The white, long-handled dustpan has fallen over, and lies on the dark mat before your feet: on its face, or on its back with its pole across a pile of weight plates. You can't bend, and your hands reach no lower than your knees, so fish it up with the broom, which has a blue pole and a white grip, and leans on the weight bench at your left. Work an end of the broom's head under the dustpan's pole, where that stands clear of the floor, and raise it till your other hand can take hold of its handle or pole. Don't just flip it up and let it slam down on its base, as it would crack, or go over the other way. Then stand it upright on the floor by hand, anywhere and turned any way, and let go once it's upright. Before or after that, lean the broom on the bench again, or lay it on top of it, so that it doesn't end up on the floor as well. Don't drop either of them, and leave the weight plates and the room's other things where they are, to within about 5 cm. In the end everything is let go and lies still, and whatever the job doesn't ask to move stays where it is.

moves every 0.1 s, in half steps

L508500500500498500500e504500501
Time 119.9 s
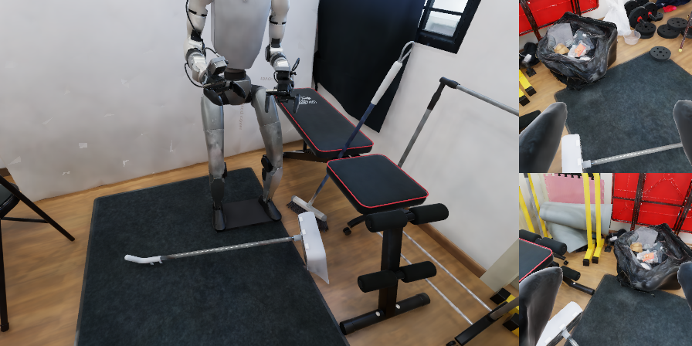C538 R483588449565523428426500433084e440569525 L522603461485537408402507518084e521578548

L532500503500488500500e512500503
L569500506498476501500e523498508
L607498510497462503500e536496512
L640494519495450503500e548494515
L662488529495442505500e554490517
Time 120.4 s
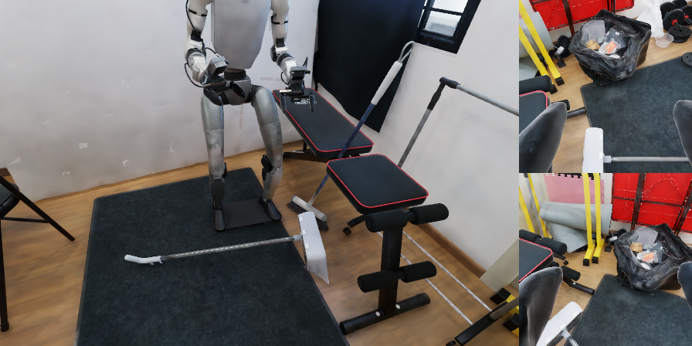C538 R483588449565523428426500433084e440569525 L541602464507535407400509495084e528577550

L684478541493434504500e559484520
L695466553493428504500e563480519
L694456565491426504500e563474519
L691446576491426504500e561470519
L677440581489428503500e557466518
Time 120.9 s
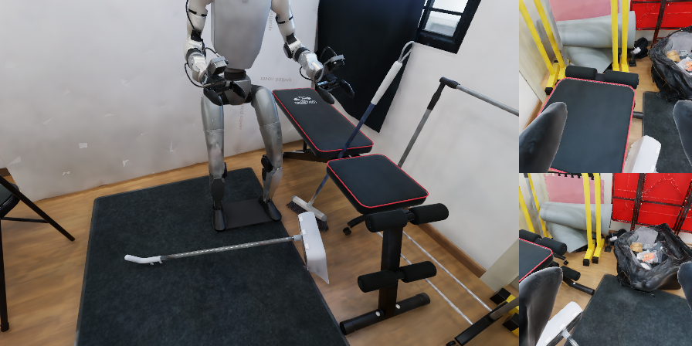C538 R483588449565523428426500433084e440569525 L581594475553531421416508447084e541572554

L658438582488432505500e552464514
L634440578488440505500e546466513
L609444571488448505500e536468512
L584452558491460502500e528474510
L555466542493472502500e519482507
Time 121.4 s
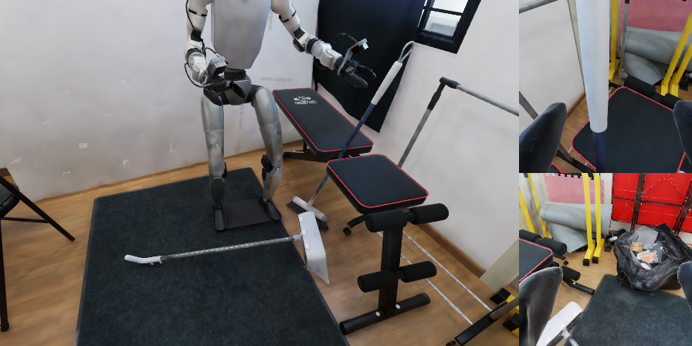C538 R483588449565523428426500433084e440569525 L604584488577529443440503420084e550566556

L534480526496484501500e509490505
L522486516496490499500
L517486513497494497500
L517486513499494498500
L516486510499494498500
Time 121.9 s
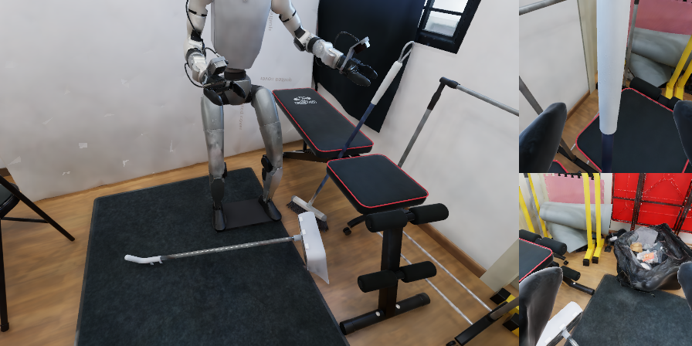C538 R483588449565523428426500433084e440569525 L605583490579529445443502418084e550566557

L516486510
L512490508
L507494504
L503498503
hold
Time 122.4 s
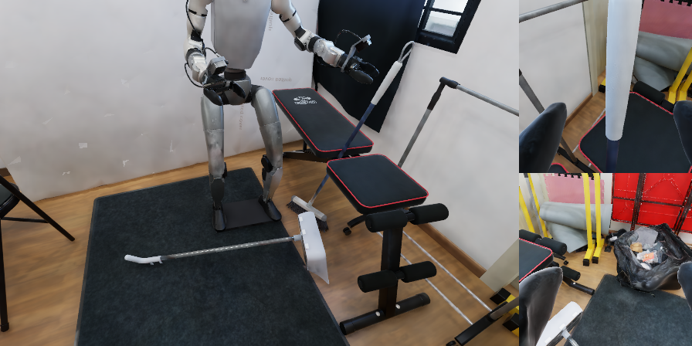C538 R483588449565523428426500433084e440569525 L607582491580528447444501417084e551565556

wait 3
L510504494500500500494
L518508488500500500494
L534512474500502500489
L540514467501502498492
L533516476503502497495
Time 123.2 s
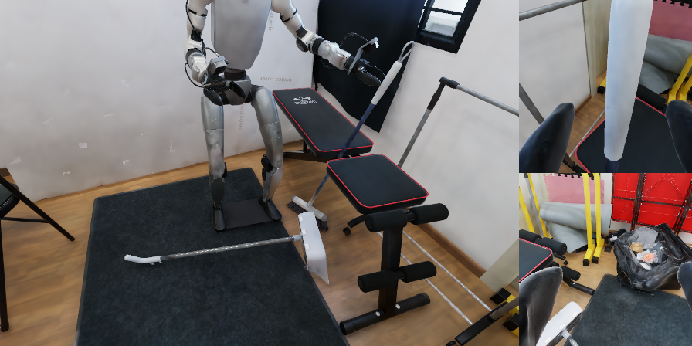C538 R483588449565523428426500433084e440569525 L613583487580528447445500417071e552565550

L527518483503502497493
L522514481503504497494
L521510477
L515512481
L510512484
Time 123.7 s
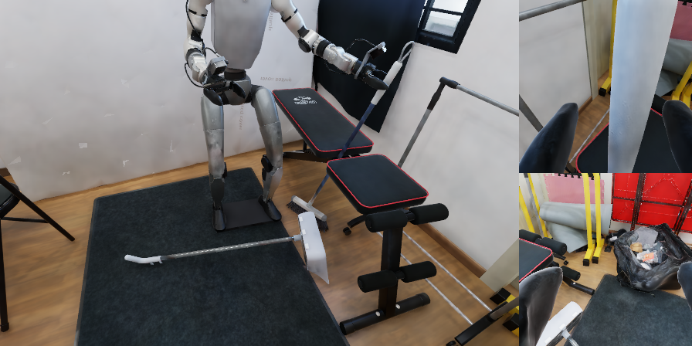C538 R483588449565523428426500433084e440569525 L619586484580528447445501417066e553563543

L504508486
L504506485
L505504483
L505506481
L505506483
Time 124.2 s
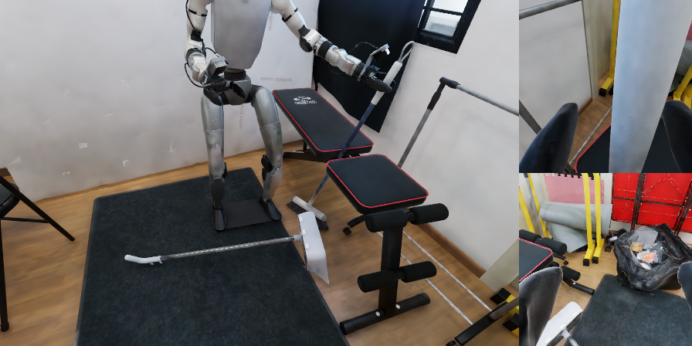C538 R483588449565523428426500433084e440569525 L621587483580528447445501417066e554562539

L500502485502504499460
L497502489502504499460
L493498488501504498460
L493498488501504498467
L495498488501504496475
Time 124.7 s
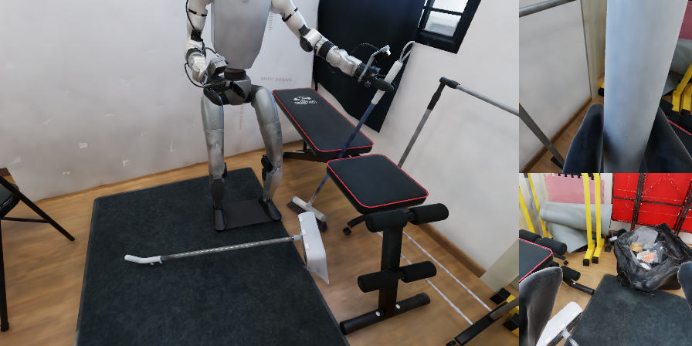C538 R483588449565523428426500433084e440569525 L622588482580528447444501417026e554561537

L495498488501504498475
L494498490501504498475
L495498495
L497498495
hold
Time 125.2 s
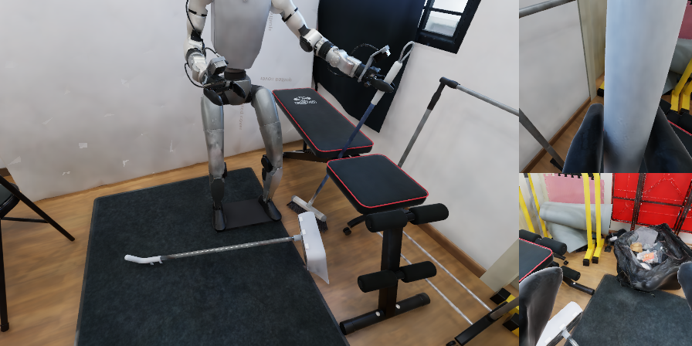C538 R483588449565523428426500433084e440569525 L621588481579528446443501418026e554561537

hold
hold
L496492499
L494484498499502498490
L485464494497504495490
L481446493494506492490
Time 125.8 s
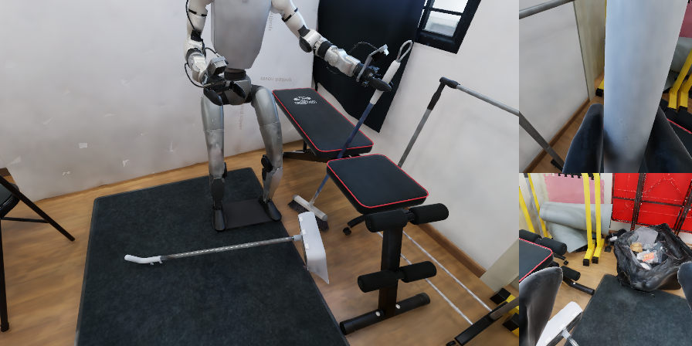C538 R483588449565523428426500433084e440569525 L618586480578528444441503419026e554562540

L465428491489510489490
L457418490485510486490
L446414492483512487490
L442418493481514487490
L453432498484512490490
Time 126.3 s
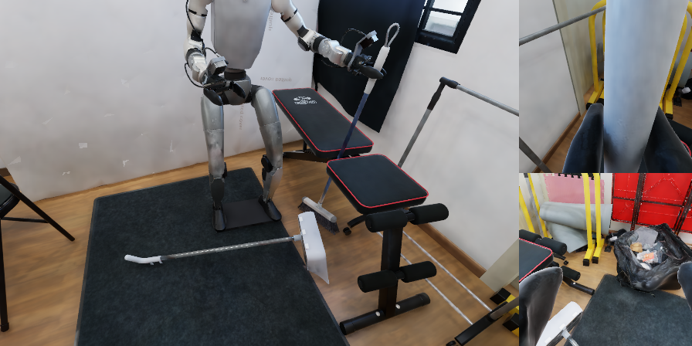C538 R483588449565523428426500433084e440569525 L607574479574518435433504425026e553564549

L467446499486508492490
L489462501490502497490
L501476504492500498490
L509484506
L509484506
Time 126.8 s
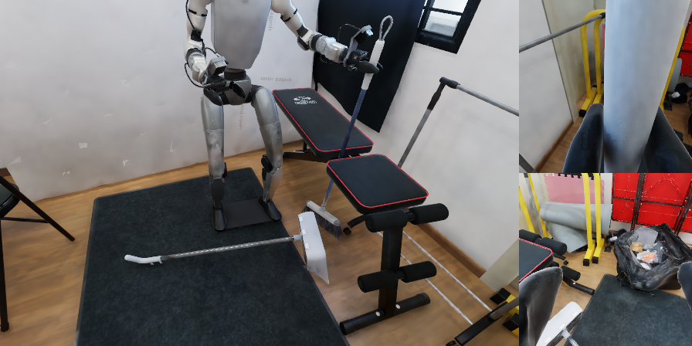C538 R483588449565523428426500433084e440569525 L603571478572515432431503428026e553564552

L511484507494496498490
L511482505494496498490
L507486504
L504490501
L502494501
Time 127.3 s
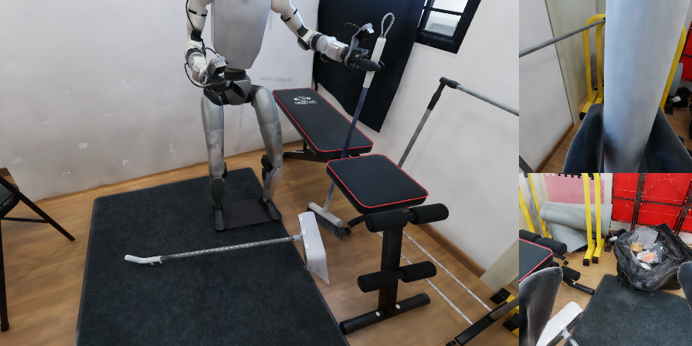C538 R483588449565523428426500433084e440569525 L604569479573513433432502427026e553563552

hold
hold
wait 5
R494502500502502501500 L491492502
R489502501504506501500 L482484505502500499490
R477504502510512503500 L462464504503502497490
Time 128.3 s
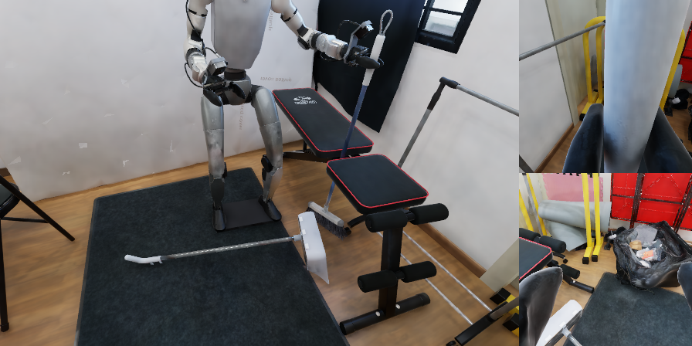C538 R482589449564524427425501434084e439569526 L603566479573512433432502427026e554563553

R468504502514516504500 L448452500505504495490
R475502501510512503500 L459464497503504497490
R471502500510514503500 L458460493503508497490
R466504503512516503500 L456454492503510497490
R460504504515520504500 L447446490505514495490
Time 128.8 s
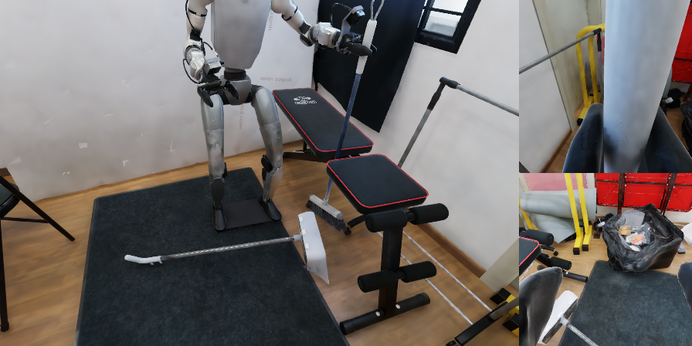C538 R476590450555533423418505443084e438568528 L593556478569511429428507431026e556560555

R458506503515520506494 L451440491503518497490
R456506503515520506494 L453434489502522499490
R458508503515520506500 L461436492500522500490
R457506505517520505500 L469432500500526500490
R455508506517522505500 L475430508499528502490
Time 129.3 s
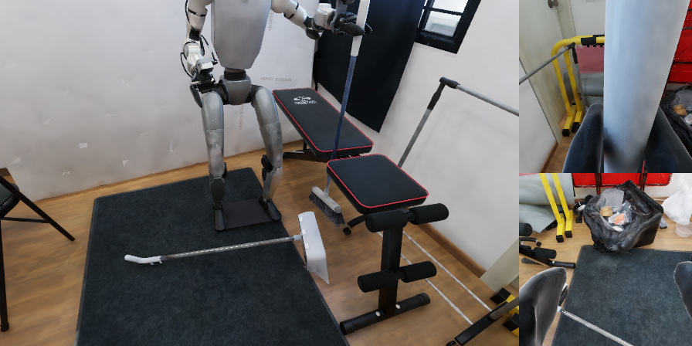C538 R467592451542544420410507457079e438568530 L583540476555509417417509445026e560553555

R459508506515520504500 L483434510498526501490
R455508506517522507500 L490432516497528503490
R453508506519522505500 L492430523494530507490
R461506506515518504500 L500436523497524505490
R457508507517522505500 L503440526495526509490
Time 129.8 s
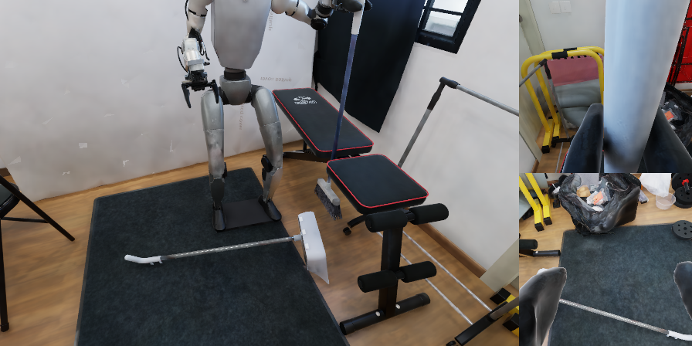C538 R459594452528555421404507472079e438568530 L580525479536508407407507465026e563545559

R450510507519524505500 L503440528495532511490
R448510509519526505500 L502456530495536517490
R452510508519524507500 L501472525497534520490
R465506507514518504500 L499500518498532522490
R474504505510512503500 L498522514499528520490
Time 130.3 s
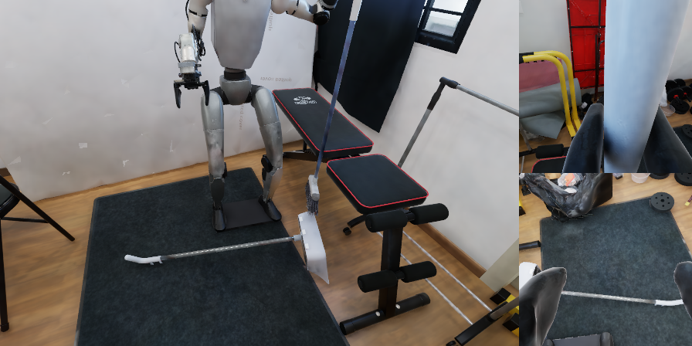C538 R450596453513565425401506488079e439569528 L577519483508507401400496492026e563542560

R484502504506506502500 L488544507499524520490
R493500502 L479554503497522520490
L460556495496520514490
L445556489498518508490
L451544489501512504490
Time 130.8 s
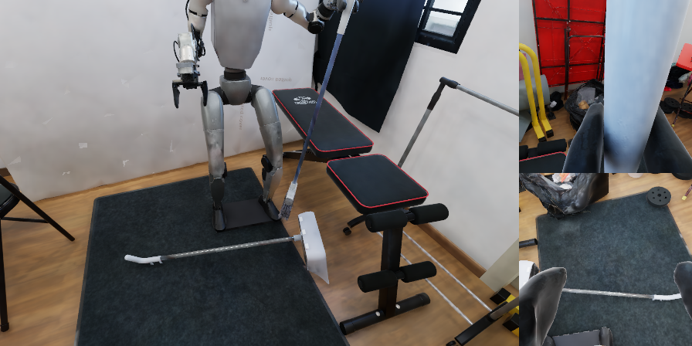C538 R449596454512567426401506490079e439569528 L568529483491505401401487508026e560550562

L448540486501512502490
L441538482502512501490
L431542479502512501490
L432544477505512497490
L433546474505512495490
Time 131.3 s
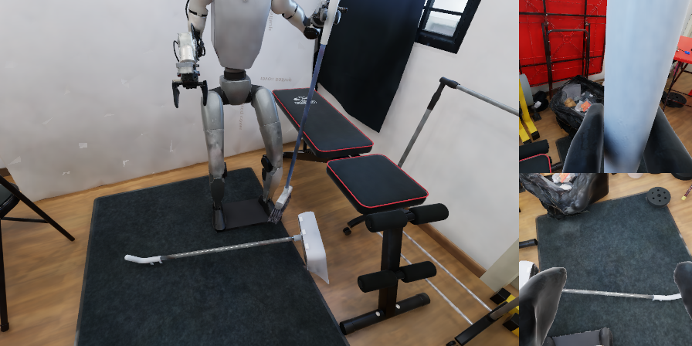C538 R448596454511567426401506490079e439569528 L554536479482507402402490518026e558555561

L433546472503512495490
L456536480502508499490
L458540480502508499490
L456550478503506497490
L449556476503508497490
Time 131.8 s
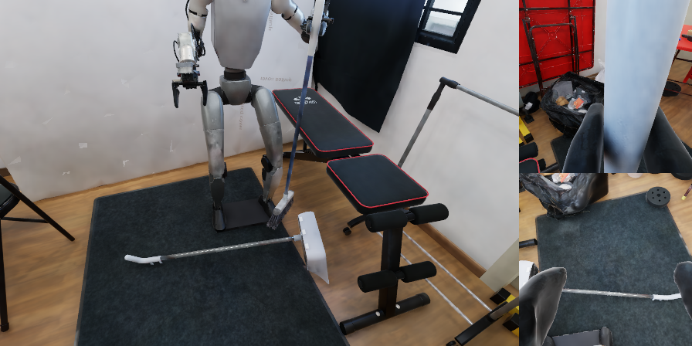C538 R448596454511567426401506490079e439569528 L542544474475509404403495524026e556558558

L460542481502508499490
L467538485502506499490
L473536486502504499490
L472536488502504499490
L473530491
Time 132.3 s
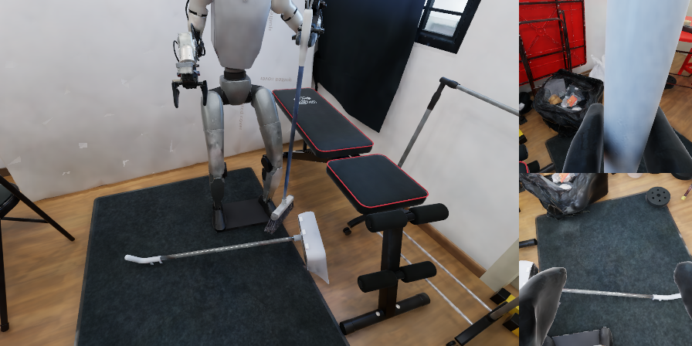C538 R448596454511567426401506490079e439569528 L535551471471511405404498529026e554562556

L479524492
L483518493499502502490
L485516494
L487516494500502500490
L489516495e498502499
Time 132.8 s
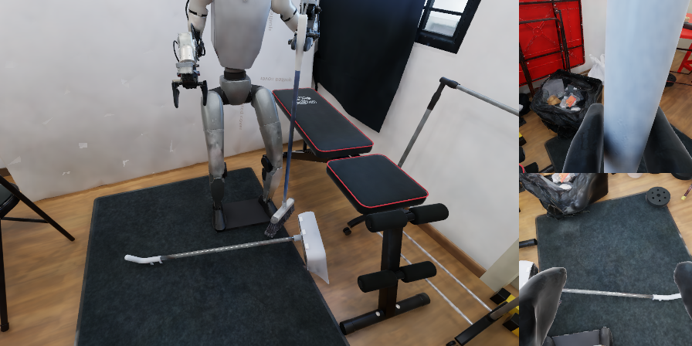C538 R448596454511567426401506490079e439569528 L532554470470511405405500530026e553563556

L487520494
L491516495
L495510497
L496506499
L498504499
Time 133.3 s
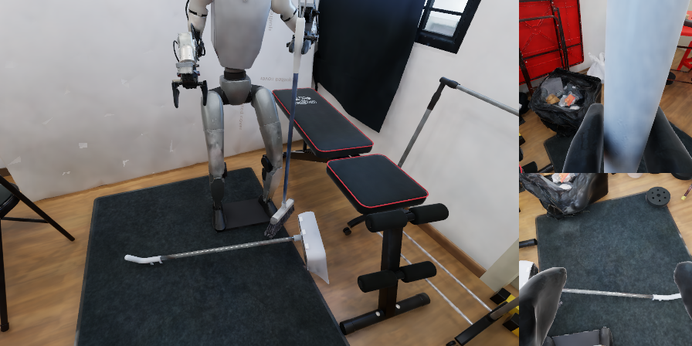C538 R448596454511567426401506490079e439569528 L531556470470512405405500530026e553563556

L496504499
hold
hold
hold
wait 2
L491510495501504498490
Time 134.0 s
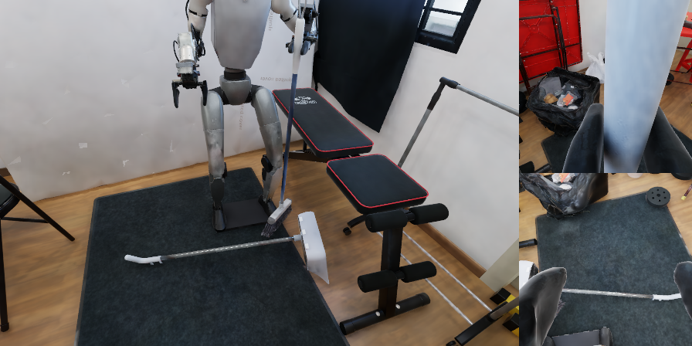C538 R448596454511567426401506490079e439569528 L530556470470512405405499530026e552564555

L482524491499504496490
L466540480500504494490
L452552472500506492490
L455546475502506492490
L456548470503502490490
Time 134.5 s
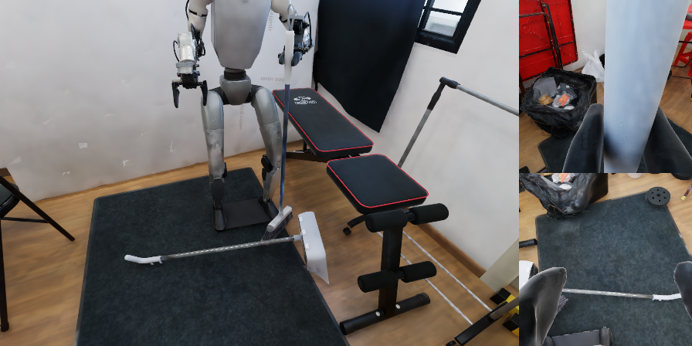C538 R448596454511567426401506490079e439569528 L523564465467513406406503534026e548568550

L454548463505498491490
L451548460505498491490
L449544457505496489490
L453546452506492487490
L450546449506490487490
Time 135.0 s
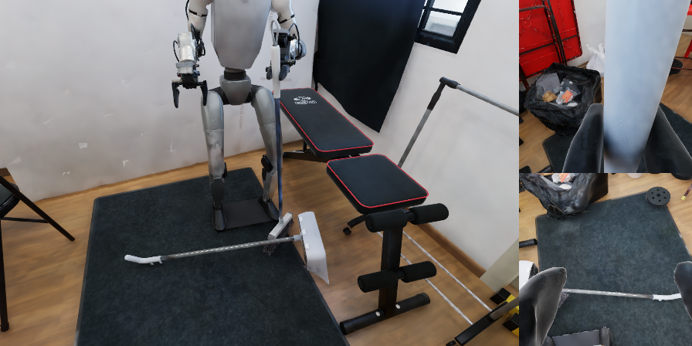C538 R448596454511567426401506490079e439569528 L513573455472517406405508530026e541572540

L448546449506488487490
L448544447506484487490
L454538448504484486490
L454528446501488488490
L457520445501490490490
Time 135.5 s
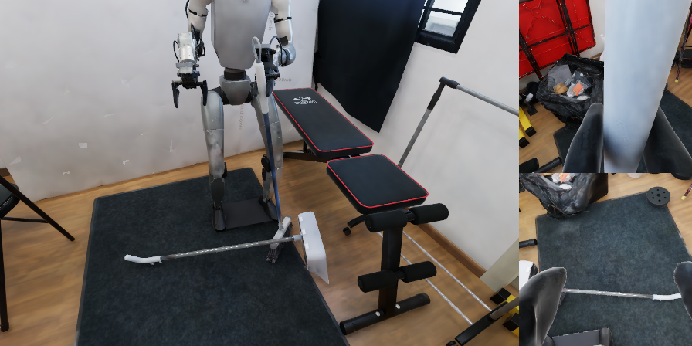C538 R448596454511567426401506490079e439569528 L503581443484522404403514519026e530573529

L460508448500492494490
L463500453499496496490
L474494458498494499490
L484486460498490501490
L491480462495488505490
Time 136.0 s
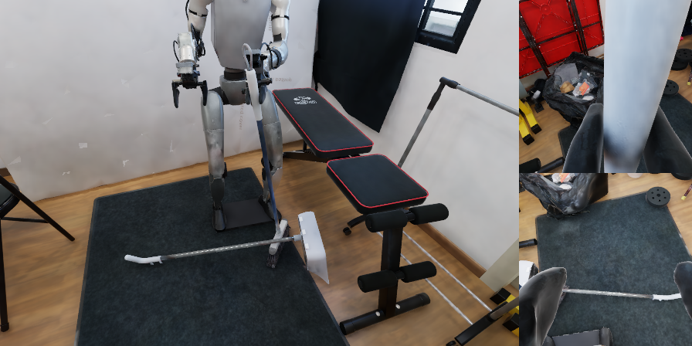C538 R448596454511567426401506490079e439569528 L499582433492523403402515511026e521569520

L493476463494486507490
L499472473492486508490
L505468483492484508490
L510468494490486508490
L506468500490490508490
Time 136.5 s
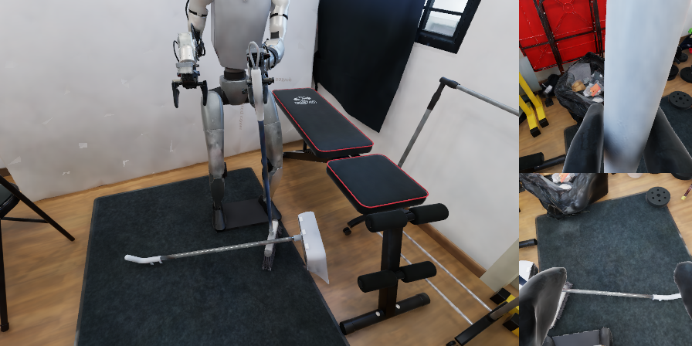C538 R448596454511567426401506490079e439569528 L503580429505521402401511497026e518566516

L501468502490494506490
L499470502492496506490
L496474501493498504490
L498478501495498505490
L499482504495496505490
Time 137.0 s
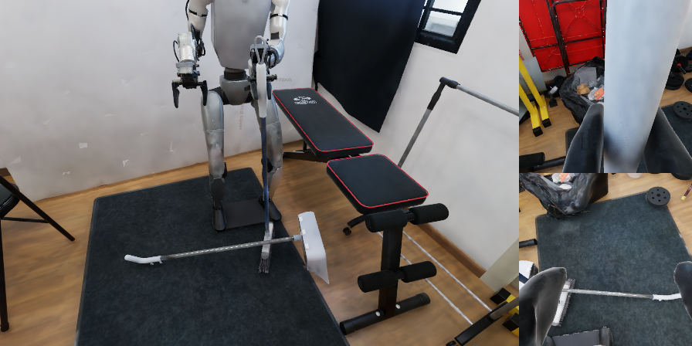C538 R448596454511567426401506490079e439569528 L506577430510517402401507491026e518567517

L497482503495496503490
L489482501
L485484500
L484486500496506501490
L484488500498506501490
